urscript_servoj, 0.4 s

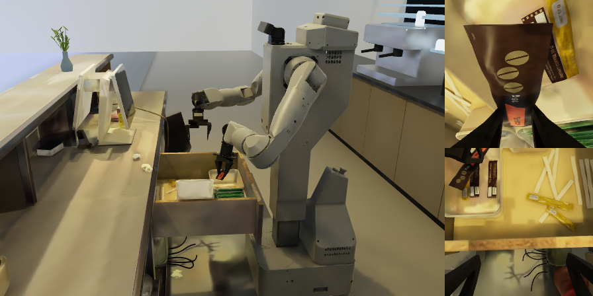R joints -25 -53 39 117 -6 -42 66, 456 -115 25, 2 57 -82, 100 -4 0, 89. L joints 48 45 -88 -124 -62 54 98, 358 103 -87, 20 22 -95, -89 45 -9, 30. Camera 550 1857 689, -10 -93 -34, -99 11 0
servoj([-0.4383, -0.9196, 0.6894, 2.0381, -0.1077, -0.7291, 1.1505]) # right
rq_move(2) # right
servoj([0.8291, 0.7861, -1.5304, -2.1597, -1.0751, 0.9453, 1.7106]) # left
rq_move(171) # left

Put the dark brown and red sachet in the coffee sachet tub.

servoj([-0.4383, -0.9201, 0.6907, 2.0372, -0.1077, -0.7291, 1.1505]) # right
servoj([0.8281, 0.7855, -1.5280, -2.1666, -1.0751, 0.9491, 1.7352]) # left
rq_move(255) # left
